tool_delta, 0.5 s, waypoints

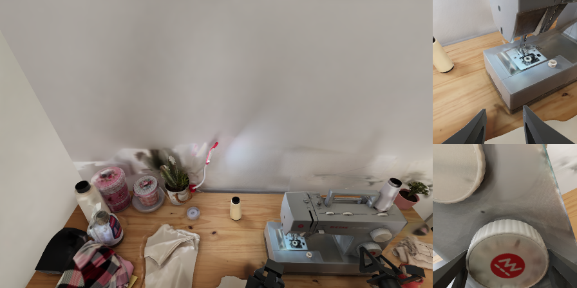R 534 739 347, 2 2 100, 88 48 -3, 72. L 167 690 269, 41 42 81, 89 0 -46, 35. Base. Camera 877, 0 61 79, 100 -1 0

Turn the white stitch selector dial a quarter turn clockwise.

R505503500499504533518 L500500500500500500501 B500500501
